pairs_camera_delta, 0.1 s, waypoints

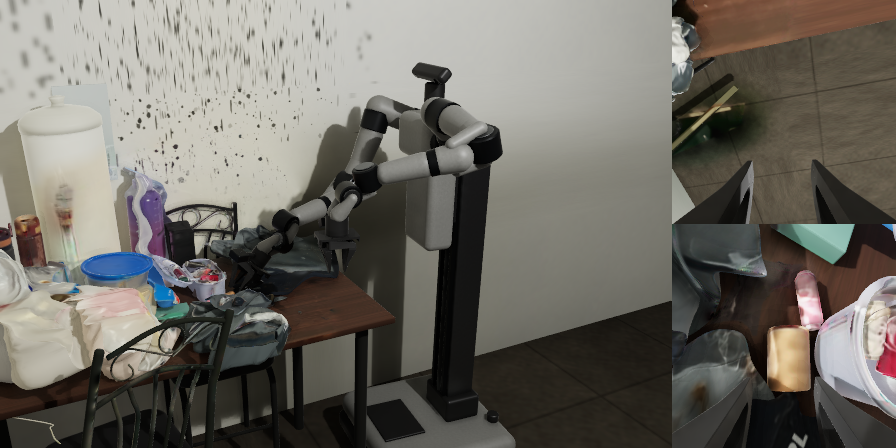R -291 187 1879, -60 80 -1, -69 -51 51, 39. L 2 108 1604, 0 94 34, 96 -9 25, 36. Camera 867, 0 -94 -34

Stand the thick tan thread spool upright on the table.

R: position x=-7 y=+13 z=+6 rotation rx=+0.4 ry=+0.5 rz=+0.1 grip=+1 | L: position x=+1 y=+0 z=-1 rotation rx=+0.2 ry=+0.1 rz=+0.3 grip=+1
